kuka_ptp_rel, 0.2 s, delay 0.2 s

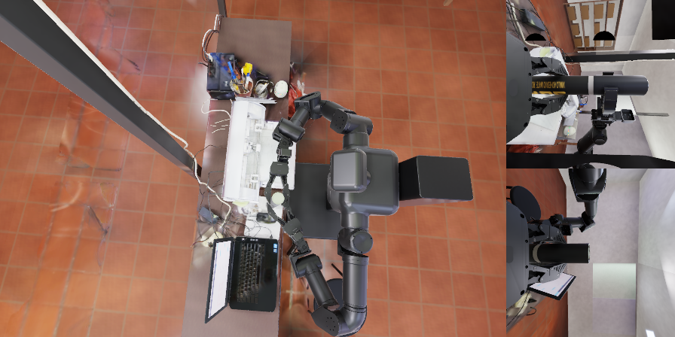R joints -23 -42 29 -140 -58 29 26, 306 107 354, 3 100 0, 100 -3 1, 48. L joints 85 90 30 -137 38 -36 16, 310 90 232, 64 -76 0, -76 -64 0, 48. Camera 399 186 1367, 2 -21 -98, -100 -8 0

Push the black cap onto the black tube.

R: PTP_REL {A1 0.01, A2 -0.03, A3 0.05, A4 0.03, A5 0.01, A6 0.10, A7 -0.01}
R: GRIP(5.7)
L: PTP_REL {A1 0.00, A2 0.00, A3 0.00, A4 0.00, A5 0.08, A6 -0.01, A7 0.00}
L: GRIP(4.8)
